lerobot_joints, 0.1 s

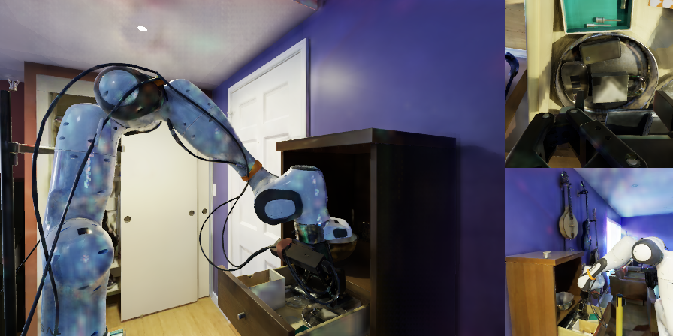R joints 16 6 -32 -132 17 147 -40, 546 -142 177, 21 6 -98, -21 98 2, 68. Camera 97 -627 513, 45 89 0, 89 -45 1
{"j1.pos": 16.1, "j2.pos": 6.1, "j3.pos": -32.1, "j4.pos": -132.3, "j5.pos": 17.3, "j6.pos": 146.9, "j7.pos": -40.2, "grip.pos": 79}

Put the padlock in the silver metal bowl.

{"j1.pos": 16.3, "j2.pos": 8.0, "j3.pos": -31.5, "j4.pos": -130.7, "j5.pos": 16.0, "j6.pos": 146.5, "j7.pos": -37.8, "grip.pos": 79}
